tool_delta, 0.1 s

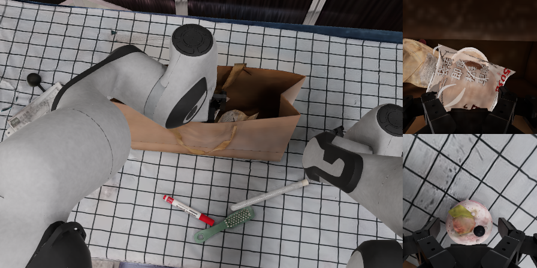R 356 1061 252, 0 100 0, 44 0 -90, 85. L -13 953 354, 0 100 -1, -100 0 7, 70. Camera 1095, 0 96 29, 100 0 0

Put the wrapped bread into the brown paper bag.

R500500500500500500496 L500500500500500500502
